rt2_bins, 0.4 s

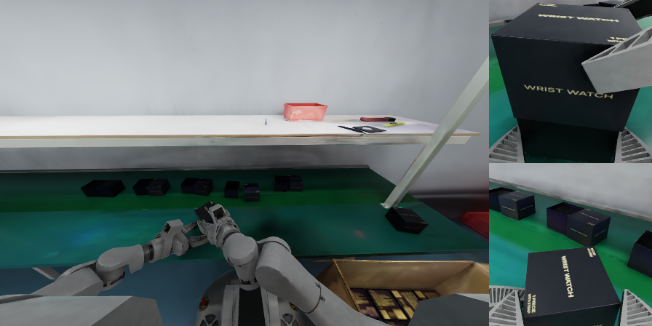R 296 170 120, 75 45 -49, 54 -84 5, 105. L 301 214 21, 67 -58 -47, -65 -76 1, 97. Base. Camera -117 24 636, 87 0 -50, 0 -100 0

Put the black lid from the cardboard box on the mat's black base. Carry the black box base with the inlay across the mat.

0 130 127 122 130 141 127 44 128 128 128 128 128 128 59 128 128 128
